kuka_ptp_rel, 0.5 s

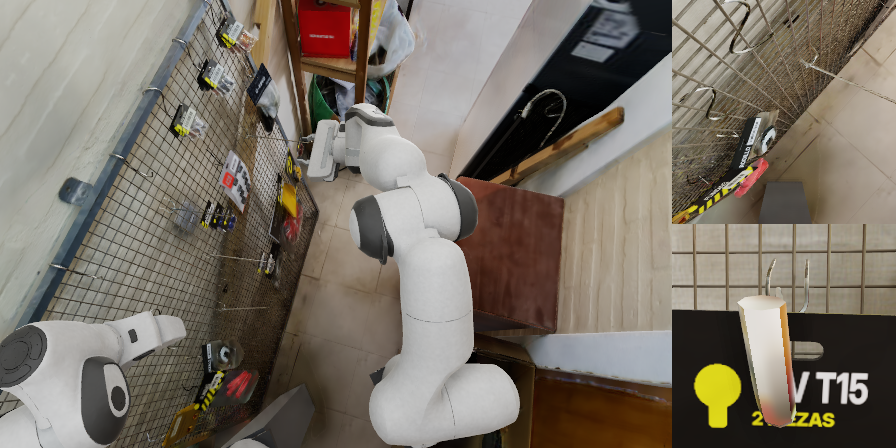R joints -18 56 3 -89 98 114 -100, 727 -264 258, 57 79 -22, 81 -59 0, 55. L joints 1 -39 -1 -159 0 119 45, 321 233 501, -2 0 -100, 1 -100 0, 78. Camera 169 -118 1219, 29 -13 -95, -44 -90 -2

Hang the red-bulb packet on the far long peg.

R: PTP_REL {A1 -3.44, A2 -3.77, A3 -1.95, A4 -5.49, A5 -2.62, A6 -3.54, A7 -1.21}
R: GRIP(55.9)
